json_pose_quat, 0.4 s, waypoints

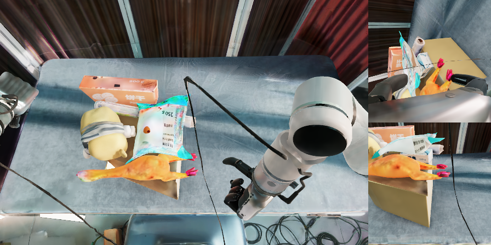R 319 -127 330, 72 39 -58, -51 -27 -82, 63, tips 1 86 127, -8 138 145, -16 79 91, -33 80 78, -49 79 65. L 496 410 358, 2 44 -90, 100 -7 -2, 67, tips -10 84 134, 1 138 151, 11 78 90, 26 80 78, 42 87 67. Camera 180 -25 856, 47 1 -88, -3 -100 -2
{"right": {"position": [0.319, -0.127, 0.330], "rotation": [0.397, -0.761, 0.457, -0.231], "gripper": 0.063, "thumb": [0.001, 0.086, 0.127], "index": [-0.008, 0.138, 0.145], "middle": [-0.016, 0.079, 0.091], "ring": [-0.033, 0.080, 0.078], "little": [-0.049, 0.079, 0.065]}, "left": {"position": [0.496, 0.410, 0.358], "rotation": [0.162, -0.715, -0.661, -0.161], "gripper": 0.067, "thumb": [-0.010, 0.084, 0.134], "index": [0.001, 0.138, 0.151], "middle": [0.011, 0.078, 0.090], "ring": [0.026, 0.080, 0.078], "little": [0.042, 0.087, 0.067]}}

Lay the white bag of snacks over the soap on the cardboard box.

{"right": {"position": [0.317, -0.131, 0.331], "rotation": [0.397, -0.762, 0.457, -0.230], "gripper": 0.070, "index": [-0.008, 0.137, 0.145]}, "left": {"rotation": [0.162, -0.715, -0.661, -0.162], "gripper": 0.072, "thumb": [-0.010, 0.084, 0.133], "index": [0.001, 0.137, 0.151]}}
